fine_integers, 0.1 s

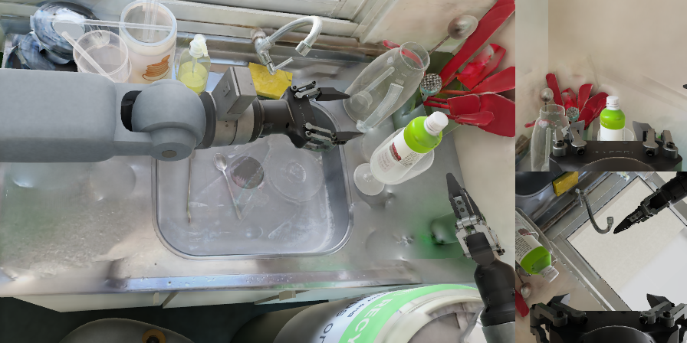R 442 -301 483, 90 44 -9, -26 69 68, 103. L 532 -158 412, 47 -87 -16, -87 -48 7, 67. Camera 137 48 988, 39 -14 -91, 25 -93 25
44241,-30092,48281,2577,17274,8981,10320,53182,-15752,41169,17211,-9523,14148,6686

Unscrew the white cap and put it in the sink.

44194,-29966,48304,623,17185,7420,10320,54759,-19030,41270,17060,-9526,13979,6530
